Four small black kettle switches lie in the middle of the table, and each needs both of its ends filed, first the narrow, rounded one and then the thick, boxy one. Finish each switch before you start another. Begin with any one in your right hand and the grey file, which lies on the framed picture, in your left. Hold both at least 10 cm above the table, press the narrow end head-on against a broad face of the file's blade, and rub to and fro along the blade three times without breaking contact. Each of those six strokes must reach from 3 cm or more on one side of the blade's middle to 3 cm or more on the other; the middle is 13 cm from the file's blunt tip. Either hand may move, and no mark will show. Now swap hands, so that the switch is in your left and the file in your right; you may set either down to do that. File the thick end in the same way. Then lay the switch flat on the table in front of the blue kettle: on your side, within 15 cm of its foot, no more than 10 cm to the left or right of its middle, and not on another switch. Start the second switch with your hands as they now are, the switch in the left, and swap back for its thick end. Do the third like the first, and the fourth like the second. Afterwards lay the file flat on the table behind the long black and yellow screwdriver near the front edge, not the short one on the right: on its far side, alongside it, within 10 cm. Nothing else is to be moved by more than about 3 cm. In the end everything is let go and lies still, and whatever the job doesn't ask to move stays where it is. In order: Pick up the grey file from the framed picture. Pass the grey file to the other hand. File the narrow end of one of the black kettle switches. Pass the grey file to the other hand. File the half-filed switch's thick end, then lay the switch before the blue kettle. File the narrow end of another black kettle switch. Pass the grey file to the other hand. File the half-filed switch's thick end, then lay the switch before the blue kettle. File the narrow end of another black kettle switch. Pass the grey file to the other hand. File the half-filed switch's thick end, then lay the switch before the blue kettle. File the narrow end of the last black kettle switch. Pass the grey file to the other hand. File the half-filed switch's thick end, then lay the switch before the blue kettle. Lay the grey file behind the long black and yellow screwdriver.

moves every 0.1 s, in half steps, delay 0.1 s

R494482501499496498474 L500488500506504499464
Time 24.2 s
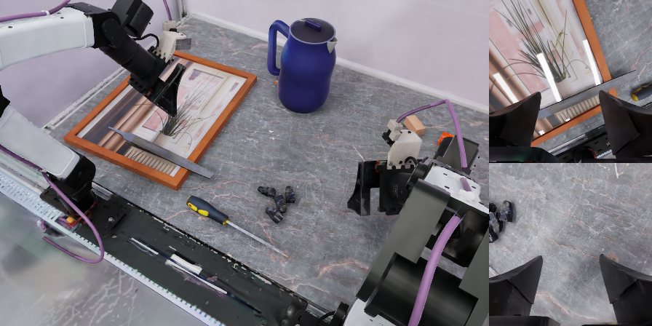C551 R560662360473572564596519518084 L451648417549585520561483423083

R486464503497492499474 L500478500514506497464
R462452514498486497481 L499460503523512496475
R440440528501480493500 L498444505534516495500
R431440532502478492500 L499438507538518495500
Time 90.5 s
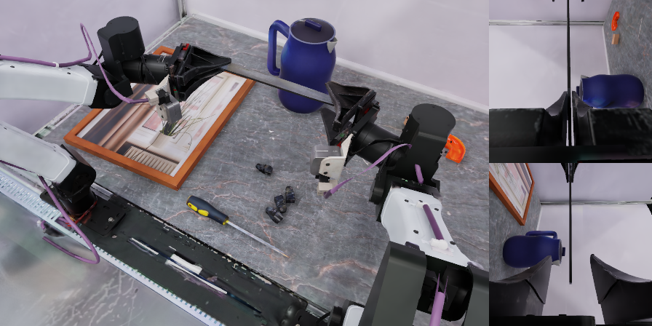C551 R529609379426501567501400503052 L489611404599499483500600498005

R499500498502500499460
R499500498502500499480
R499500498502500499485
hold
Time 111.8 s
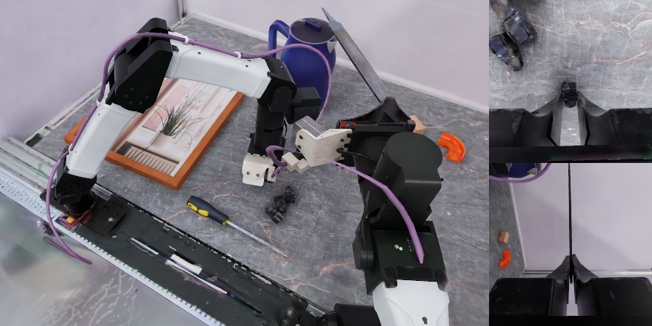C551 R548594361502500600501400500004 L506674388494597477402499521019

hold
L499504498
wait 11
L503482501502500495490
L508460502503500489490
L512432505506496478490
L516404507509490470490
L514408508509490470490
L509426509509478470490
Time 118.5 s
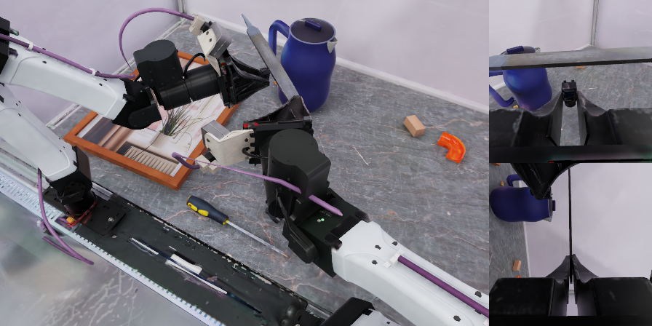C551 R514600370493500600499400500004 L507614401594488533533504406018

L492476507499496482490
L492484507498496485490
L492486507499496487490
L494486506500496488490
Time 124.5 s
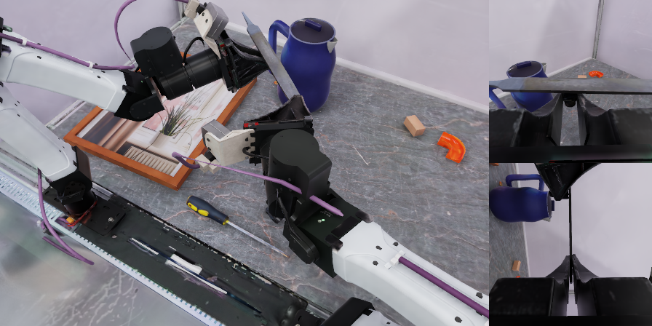C551 R514600369493499600500400499004 L508604403591480536537502407018

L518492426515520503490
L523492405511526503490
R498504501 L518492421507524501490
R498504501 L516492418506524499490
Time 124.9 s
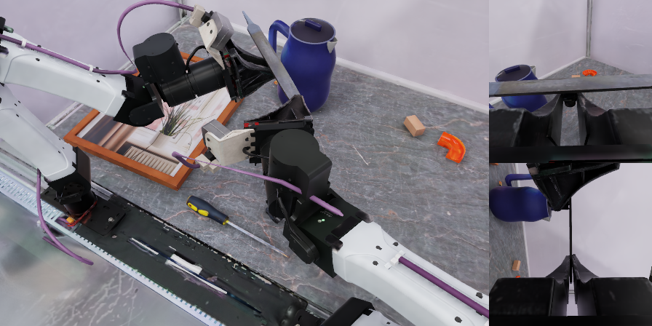C551 R514600369494499600500400499004 L511604394594481528530506405018

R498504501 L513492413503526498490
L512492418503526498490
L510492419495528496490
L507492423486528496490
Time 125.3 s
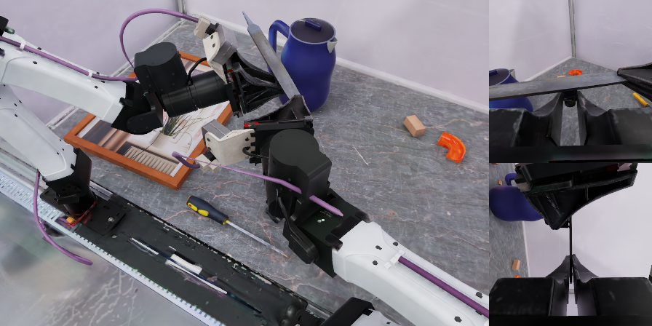C551 R514600369494500600499400500004 L513604383596481519521507402018

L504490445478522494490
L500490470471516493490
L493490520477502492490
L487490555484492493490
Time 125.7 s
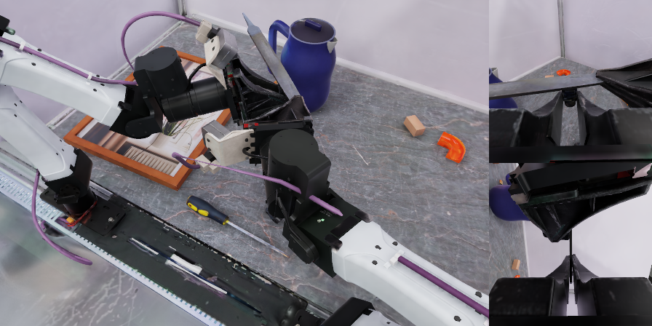C551 R514600369494500600499400500004 L514604377597482515515498401018

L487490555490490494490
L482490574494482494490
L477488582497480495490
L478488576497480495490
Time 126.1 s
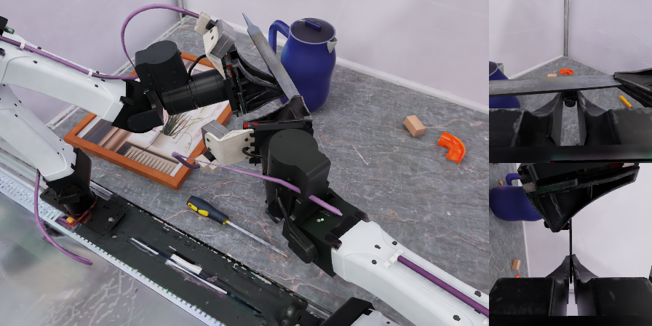C551 R514600370494500600499400500004 L513605384597482519518494402018

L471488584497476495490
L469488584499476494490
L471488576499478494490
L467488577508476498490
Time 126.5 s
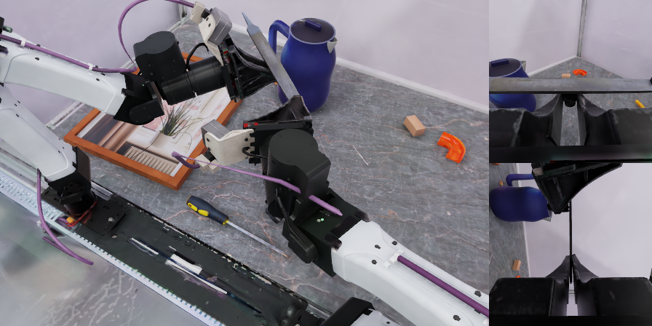C551 R514600370494500600499400500004 L510605396594482529528494404018

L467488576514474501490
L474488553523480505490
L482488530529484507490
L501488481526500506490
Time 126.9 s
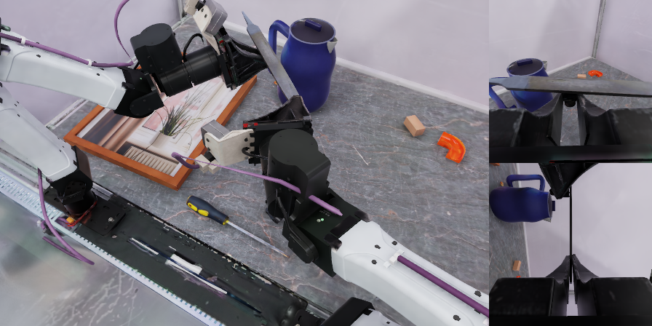C551 R514600370493500600499400500004 L507605405591482537537499407018

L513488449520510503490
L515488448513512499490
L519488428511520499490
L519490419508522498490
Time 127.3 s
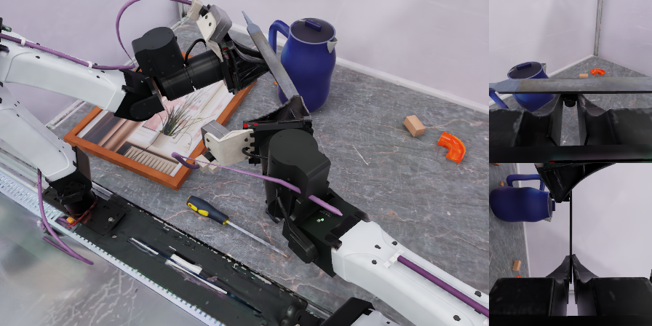C551 R514600370493500600499400500004 L509604401592482534536506407018

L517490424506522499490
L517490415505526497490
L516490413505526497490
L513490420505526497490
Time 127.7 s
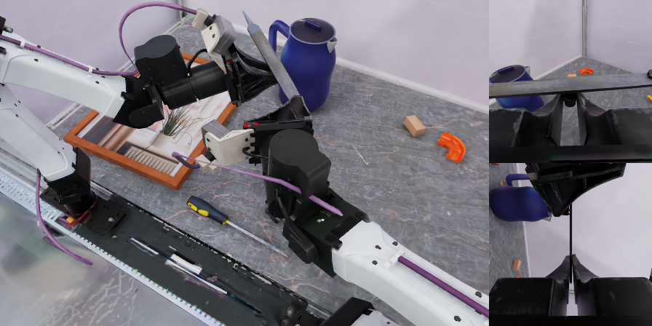C551 R514600369494500600499400500004 L512604391595482526528507404018

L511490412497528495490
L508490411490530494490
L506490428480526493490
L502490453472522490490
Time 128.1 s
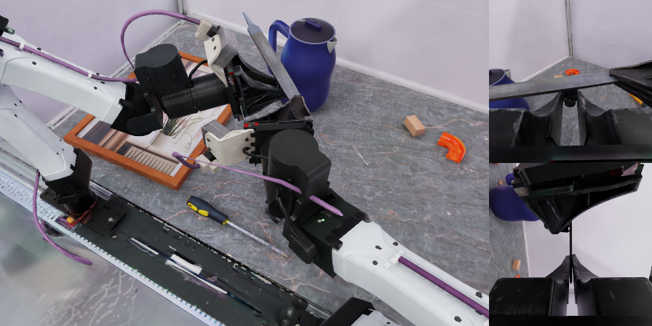C551 R514600369494500600499400500004 L514604380597482517518505402018

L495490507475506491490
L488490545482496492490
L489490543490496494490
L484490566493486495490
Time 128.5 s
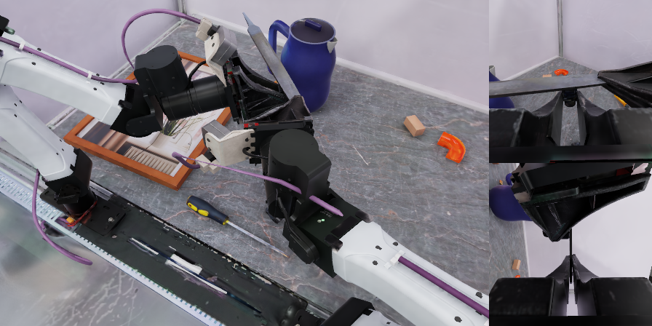C551 R514600369494500600499400500004 L514604379597482515515495401018

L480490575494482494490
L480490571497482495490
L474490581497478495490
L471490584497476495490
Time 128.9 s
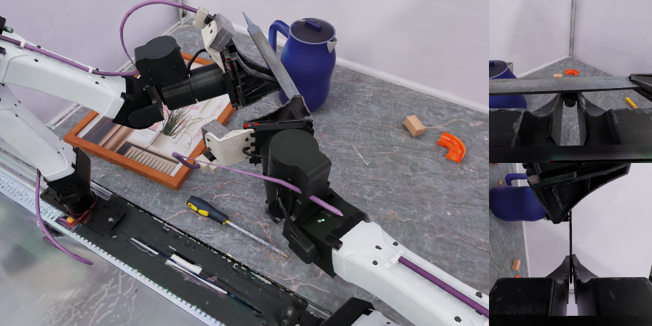C551 R514600369494500600499400500004 L512604389596482523522494403018

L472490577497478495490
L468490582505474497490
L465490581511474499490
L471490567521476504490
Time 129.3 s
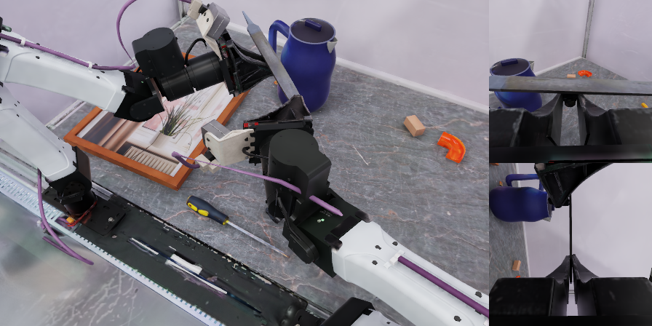C551 R514600369493500600500400500004 L509604400593482532531494405019

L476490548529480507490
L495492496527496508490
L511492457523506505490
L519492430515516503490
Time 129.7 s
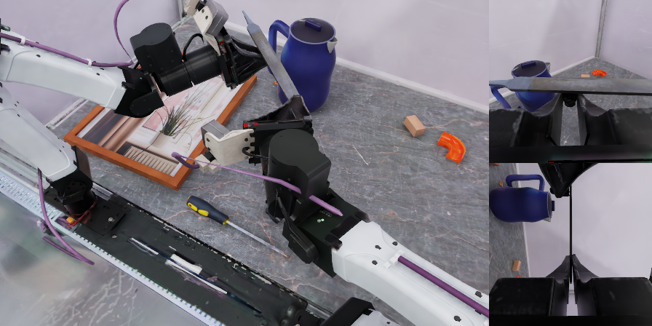C551 R514600370493500600500400500004 L507604405591482537538503408019

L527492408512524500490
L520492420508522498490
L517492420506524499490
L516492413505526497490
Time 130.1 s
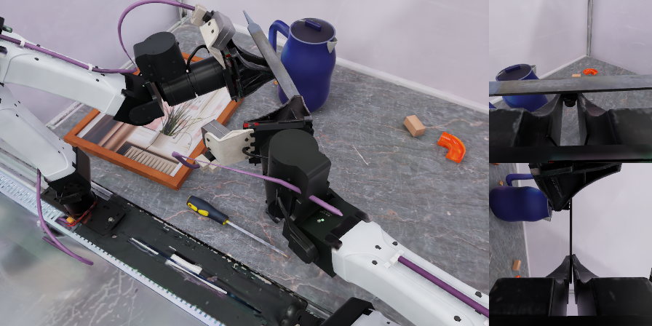C551 R514600369494500600499400500004 L511604395594482530531507405019

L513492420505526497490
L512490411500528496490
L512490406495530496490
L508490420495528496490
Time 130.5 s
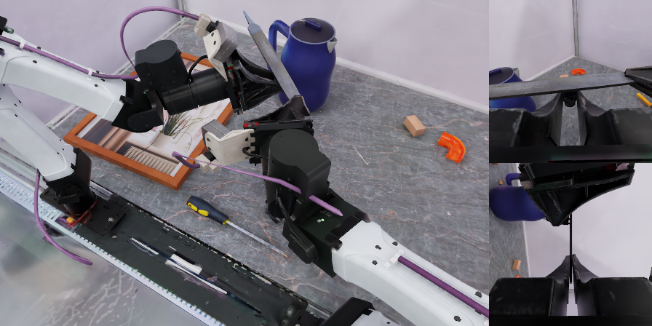C551 R514600369494500600499400500004 L513604385596482521523507403019

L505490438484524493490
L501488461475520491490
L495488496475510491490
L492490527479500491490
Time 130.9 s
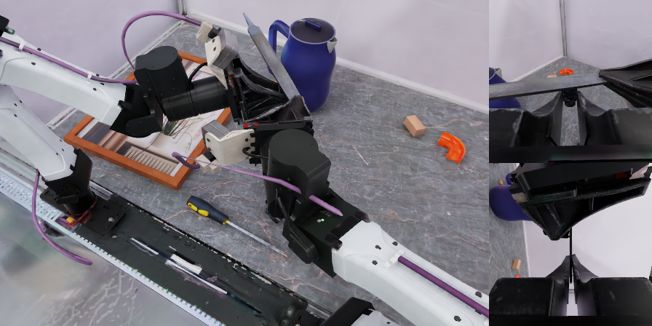C551 R515600369494500600499400500004 L514605378597482516516500401019

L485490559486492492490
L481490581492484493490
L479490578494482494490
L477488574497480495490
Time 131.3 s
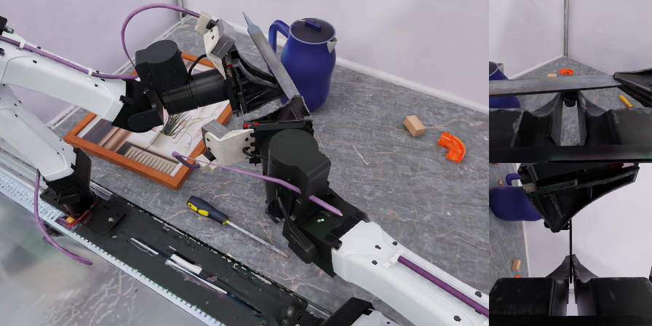C551 R514600370494500600499400500004 L513604385597482519519494402019

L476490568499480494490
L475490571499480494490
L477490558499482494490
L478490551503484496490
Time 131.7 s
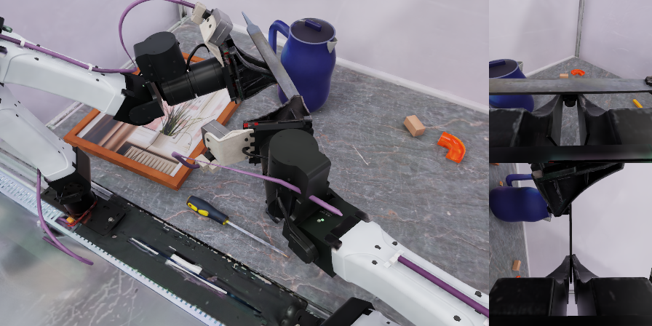C551 R514600370493500600500400500004 L511604394595482527526494404019

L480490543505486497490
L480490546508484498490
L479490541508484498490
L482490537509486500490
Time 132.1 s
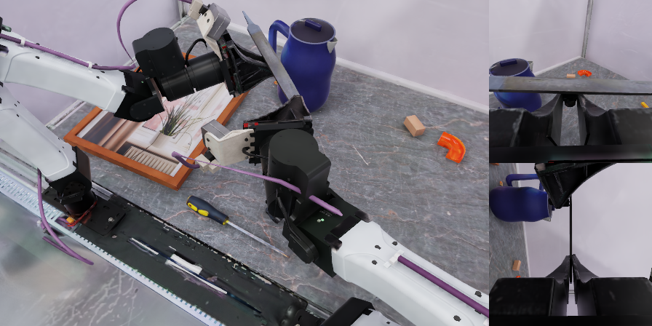C551 R514600370494500600499400500004 L510604398593482531530494405019

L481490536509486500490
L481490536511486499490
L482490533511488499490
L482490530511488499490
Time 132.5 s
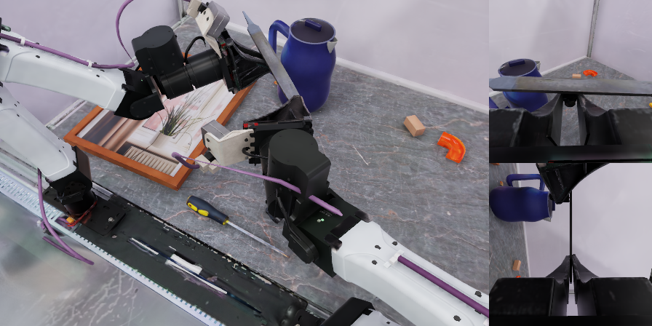C551 R514600370493500600499400500004 L509604401593482533533497406019

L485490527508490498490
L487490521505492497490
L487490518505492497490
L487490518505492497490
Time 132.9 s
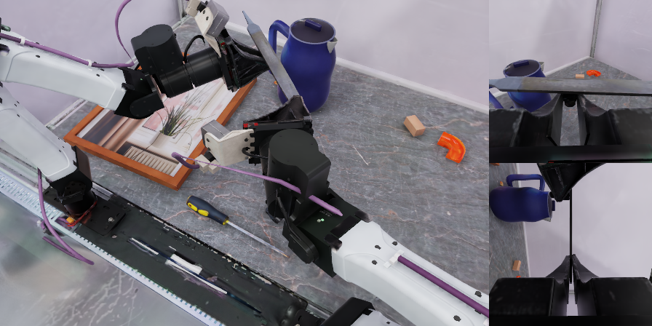C551 R514600370493500600499400500004 L508604403592482534535499406019

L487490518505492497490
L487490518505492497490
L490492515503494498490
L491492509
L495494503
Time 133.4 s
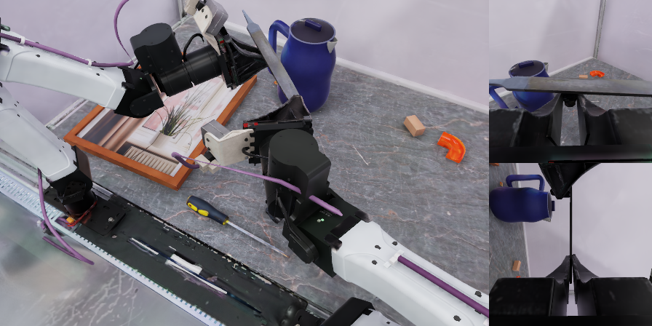C551 R514600370493500600500400500004 L507604405591481536537500407019

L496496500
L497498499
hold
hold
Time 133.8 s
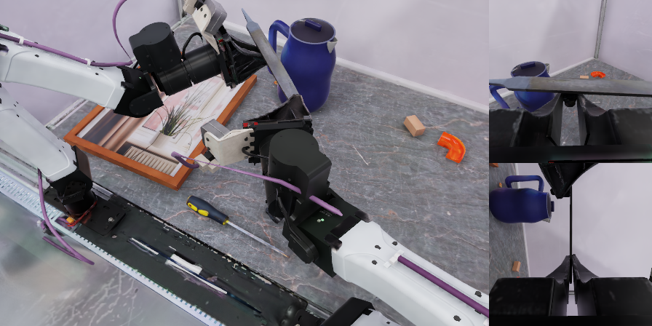C551 R514600370493499600500400499004 L507603405591481537538501407019

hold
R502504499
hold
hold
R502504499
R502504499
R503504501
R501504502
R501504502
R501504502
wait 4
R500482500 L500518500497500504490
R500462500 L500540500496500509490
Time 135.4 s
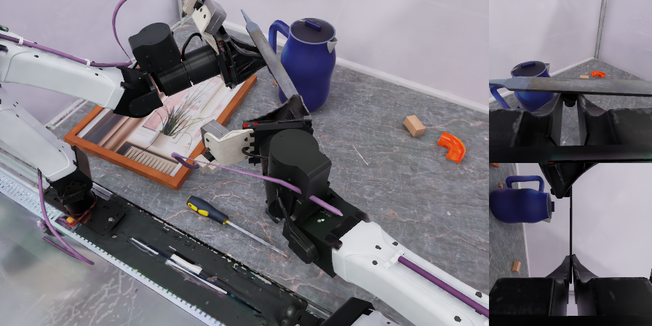C551 R514600370493499600500400499004 L507604405591481537538501407019

R504444500 L500570500496500518490
R506426499 L503592501496500525490
R506422499510500506497 L506596499495500528490
R534424491515502510497 L509606500499502544490
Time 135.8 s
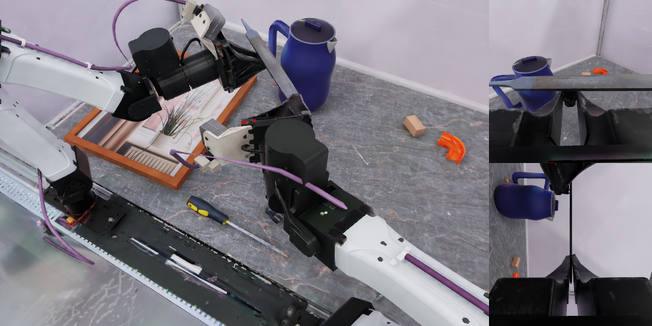C551 R514599370493507599494400507004 L505607406591483539539501408019

R561424482518506513497 L514614501503504555490
R563424481521506513497 L514612501503504555490
R569420476525504516496 L517608502504506557490
R563420477528498517497 L520602503502508558490
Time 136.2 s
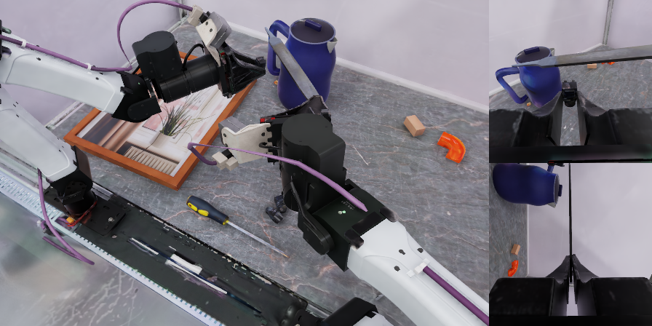C551 R523599368501511599492401511004 L505612407591491541541508409019

R570424477527496515497 L521604504504510562490
R549428482526496513497 L518600499501510555490
R542432481525492511497 L516610496500512557490
R539436483524490510497 L515612494499514560490
